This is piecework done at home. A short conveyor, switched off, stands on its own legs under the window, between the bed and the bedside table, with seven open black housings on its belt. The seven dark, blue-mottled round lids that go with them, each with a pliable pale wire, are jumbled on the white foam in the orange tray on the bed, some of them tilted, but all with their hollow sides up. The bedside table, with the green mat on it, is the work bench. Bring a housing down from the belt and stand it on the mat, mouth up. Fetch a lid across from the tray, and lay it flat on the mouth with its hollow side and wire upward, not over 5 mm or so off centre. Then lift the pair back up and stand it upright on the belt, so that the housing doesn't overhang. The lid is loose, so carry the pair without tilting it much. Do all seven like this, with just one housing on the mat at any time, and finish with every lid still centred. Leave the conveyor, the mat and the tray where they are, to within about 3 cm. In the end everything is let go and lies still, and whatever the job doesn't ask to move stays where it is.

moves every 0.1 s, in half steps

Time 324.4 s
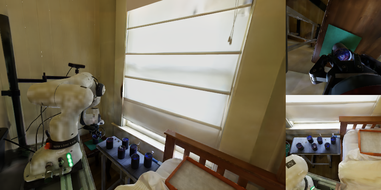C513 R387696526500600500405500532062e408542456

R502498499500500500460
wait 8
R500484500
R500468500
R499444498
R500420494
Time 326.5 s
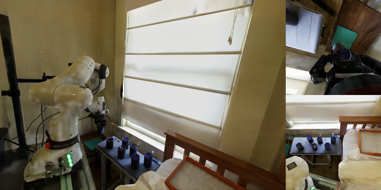C513 R405661524501600501406500533062e418508451

R653462391
R648476397
R629482409
R614482422
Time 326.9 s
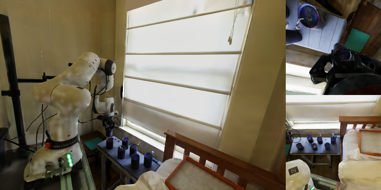C513 R430660511500600500406500534062e431501447

R589486436
R572490448
R552496459
R540502467
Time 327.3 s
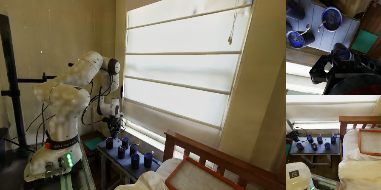C513 R444660503500600500406500534062e439500444

R528508475
R519512481
R511518488
R504522492
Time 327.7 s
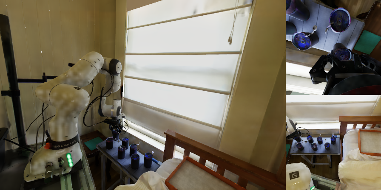C513 R448662501500600500406500534062e441500444

R500522494
R497520499
R499518503
R499516504
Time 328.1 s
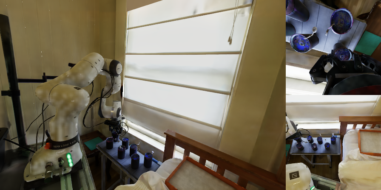C513 R448664499500600499406500534062e442502444

R500512506
R499508509
R499506509
R499506509
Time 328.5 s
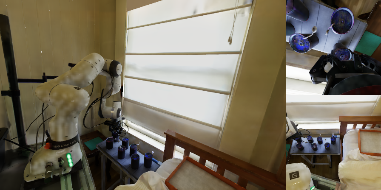C513 R448665499500600500405500533062e442503444

R498506507
R497504505
R497502503
R497500503
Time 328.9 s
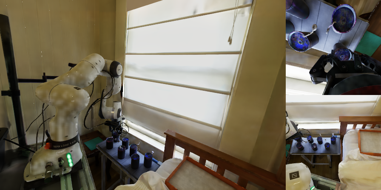C513 R448666500500600500405500531062e442503445

R494500502
R494498502
R496498499
hold
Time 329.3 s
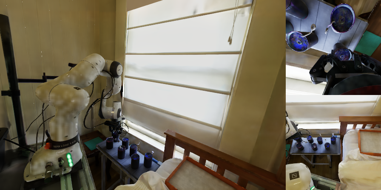C513 R448666500500600500405500532062e442504445

hold
hold
hold
R499500498500500500527
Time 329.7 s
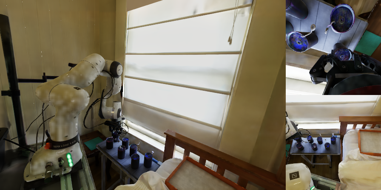C513 R448666500500600500405500532062e442504445

R499500498500500500527
R499500498500500500527
R499500498500500500519
R499486496500500500511
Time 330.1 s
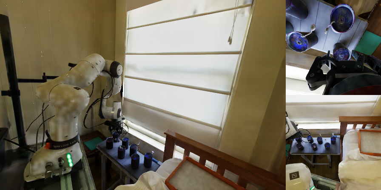C513 R448666500500600500405500532087e443503445

R498472492
R498452492
R498434488
R500420485
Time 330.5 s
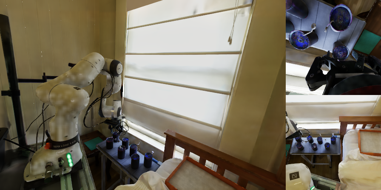C513 R448662502499600502405499532088e442500443

R498414480
R500406473494504500500
R501400468493506498500
R507394448494522500500
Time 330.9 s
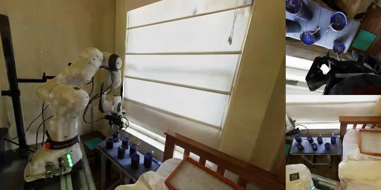C513 R448650502500600503406499534088e442491438

R509390428494538500500
R507402410492546502500
R507414401492546502500
R504434406494540502500
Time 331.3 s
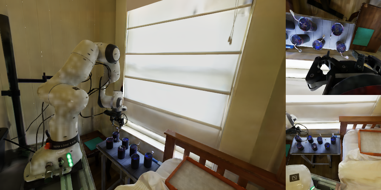C513 R451638494500600502415499553088e440481429

R503450415494534502500
R499466437496522501500
R499476456496514501500
R498484473498508501500
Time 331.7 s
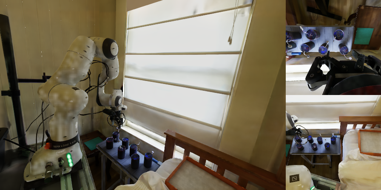C513 R451635487500600501421500561088e439475424

R498488482
R500490485
R500490485
R501490489
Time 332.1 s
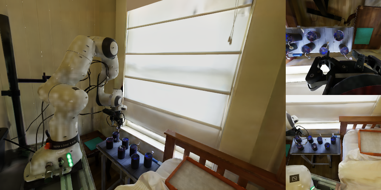C513 R451634485499600500423499563088e439475423

R500492492
R499494496
hold
hold
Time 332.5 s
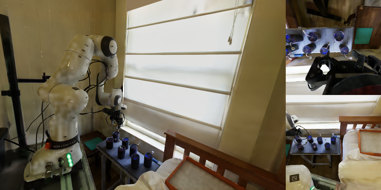C513 R451633485500600500423499564088e438474422

hold
hold
hold
hold
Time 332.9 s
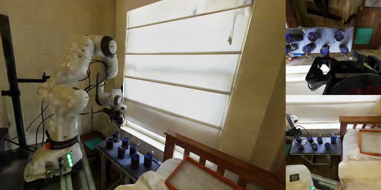C513 R451633485500600500422500563088e438474422

hold
hold
hold
hold
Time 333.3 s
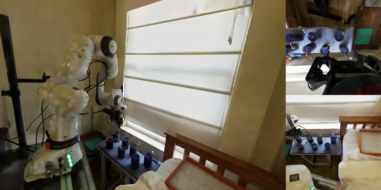C513 R451633484500600500422500563088e438474422

hold
hold
hold
hold
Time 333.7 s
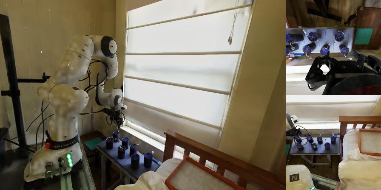C513 R451633484500600500422500563088e438474422

hold
hold
hold
hold
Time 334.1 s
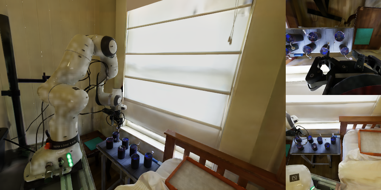C513 R451633484500600500422500563088e438474422

done
